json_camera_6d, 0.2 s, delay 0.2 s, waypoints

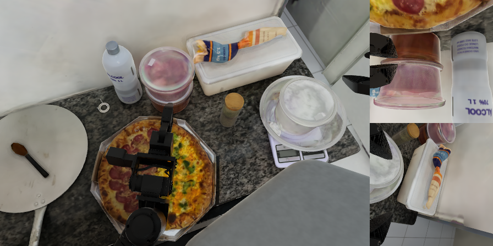R 397 -137 613, -55 -31 78, 74 -61 28, 92. L -43 -47 760, 12 -78 62, 4 -62 -79, 8. Camera 754, 0 -41 -91
{"right": {"position": [0.397, -0.137, 0.613], "rotation": [-0.387, -0.728, -0.566, 0.744, -0.609, 0.275], "gripper": 0.092}, "left": {"position": [-0.043, -0.047, 0.760], "rotation": [-0.992, -0.119, 0.048, 0.036, -0.616, -0.787], "gripper": 0.008}}

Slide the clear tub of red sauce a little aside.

{"right": {"position": [0.397, -0.137, 0.613], "rotation": [-0.387, -0.728, -0.566, 0.744, -0.609, 0.275], "gripper": 0.092}, "left": {"position": [-0.019, -0.027, 0.751], "rotation": [-0.991, -0.123, 0.060, 0.029, -0.618, -0.785], "gripper": 0.000}}
